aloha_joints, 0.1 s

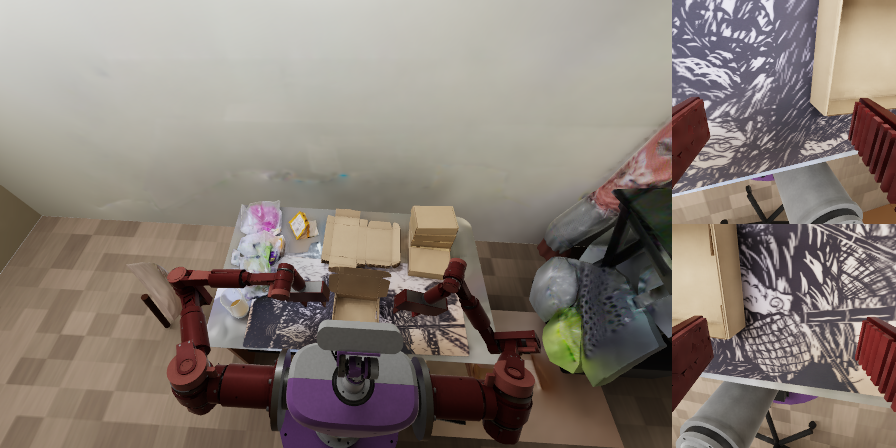R joints 146 -58 -117 -118 79 122 67, 307 -219 131, 2 27 -96, -5 -96 -27, 70. L joints 12 62 -12 -123 -79 86 -90, 322 126 130, -2 -27 -96, -4 -96 27, 69. Camera -81 49 1286, 56 1 -83, 5 -100 2
[0.212, 1.085, -0.208, -2.146, -1.375, 1.494, -1.574, 0.75, 2.541, -1.015, -2.035, -2.068, 1.377, 2.133, 1.170, 0.76]

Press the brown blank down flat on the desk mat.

done
